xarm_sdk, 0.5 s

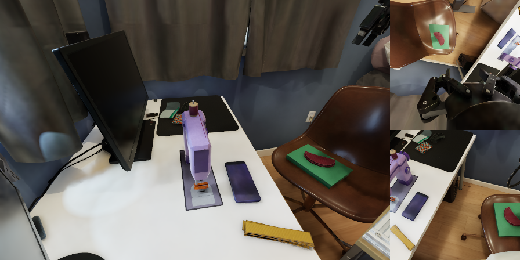R 398 -129 367, 23 14 -96, -3 99 14, 89. Camera 98 691 460, 74 -39 -55, -48 -88 -2
arm.set_servo_cartesian([398.3, -128.7, 366.9, 172.0, 13.2, 179.8])
arm.set_gripper_position(850)

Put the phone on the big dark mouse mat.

arm.set_servo_cartesian([391.9, -83.3, 344.7, 172.5, 12.4, 178.3])
